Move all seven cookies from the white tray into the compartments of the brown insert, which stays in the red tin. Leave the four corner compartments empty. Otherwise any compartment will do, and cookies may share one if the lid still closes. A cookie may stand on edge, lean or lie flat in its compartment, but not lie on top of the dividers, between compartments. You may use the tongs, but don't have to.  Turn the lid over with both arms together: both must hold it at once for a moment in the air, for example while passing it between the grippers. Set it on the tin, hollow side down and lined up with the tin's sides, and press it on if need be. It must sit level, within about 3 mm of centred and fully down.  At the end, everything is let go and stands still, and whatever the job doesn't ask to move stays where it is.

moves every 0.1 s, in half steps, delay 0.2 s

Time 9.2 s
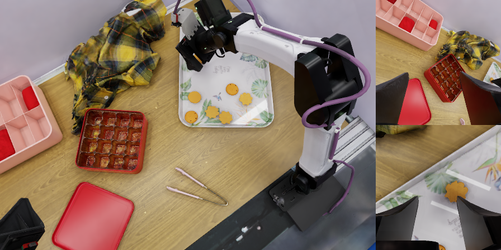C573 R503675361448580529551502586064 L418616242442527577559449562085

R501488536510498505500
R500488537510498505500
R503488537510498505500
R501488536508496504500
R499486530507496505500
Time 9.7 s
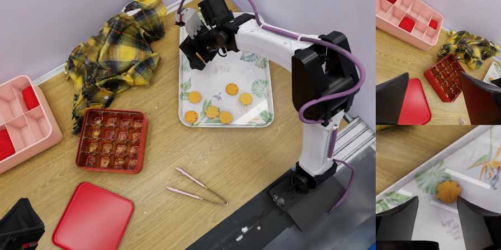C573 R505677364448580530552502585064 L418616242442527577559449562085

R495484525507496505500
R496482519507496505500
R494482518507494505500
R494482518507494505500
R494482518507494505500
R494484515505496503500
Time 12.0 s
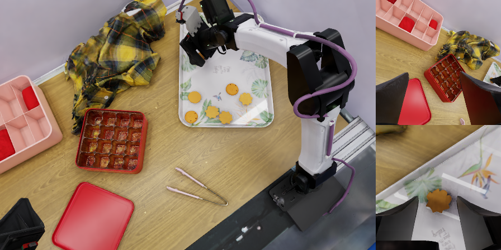C573 R504679369446577533550499586064 L418616242442527577559449562085

R509530489
R509522489
R508518491
R508518491
R508518491
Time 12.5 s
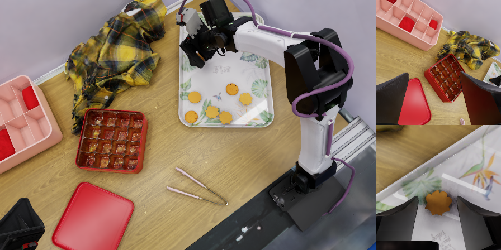C573 R504681369446577533551499586064 L418616242442527577559449562085

R508516491
R505510493
R502504499
hold
hold
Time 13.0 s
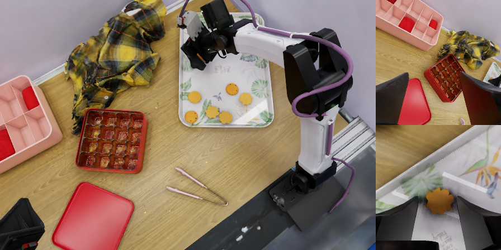C573 R505683368447578532551500586064 L418616242442527577559449562085

hold
R498500501501500502466
R498498501501500502466
R498498501501500502476
R502500499498500501489
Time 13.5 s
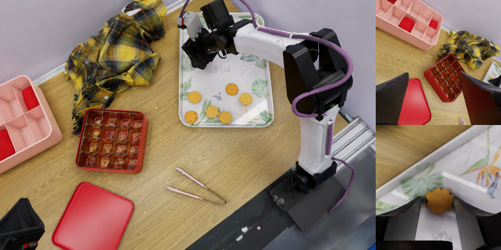C573 R505683368446578532551499586042 L418616242442527577559449562085

R500500497498500501489
R500502497498500501489
R496456493
R490408488
R468372472
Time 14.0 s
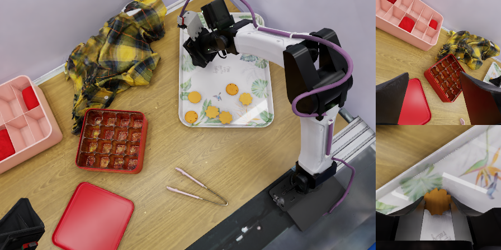C573 R505684368446578532551500586042 L418616242442527577559449562085

R447338459
R450354466505500503490
R444386453507496505490
R449426446503494503490
R451452442501492502490
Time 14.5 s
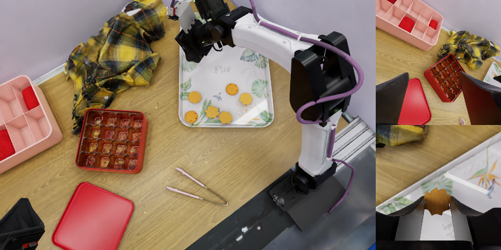C573 R498669364444578530548501588042 L418616242442527577559449562085

R443454438503492503490
R432450435505490506490
R429448434506492508490
R450448456508496506490
R448446460509498508490
